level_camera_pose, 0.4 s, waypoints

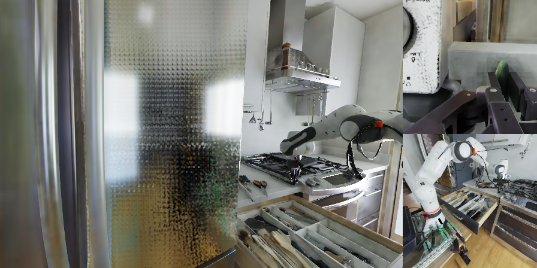R 622 406 1044, 7 100 6, -90 9 -43, 16. Camera 429, 0 9 100, 100 -3 0
R656602511507600506410509457016

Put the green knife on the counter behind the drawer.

R655603512506600507410509457000
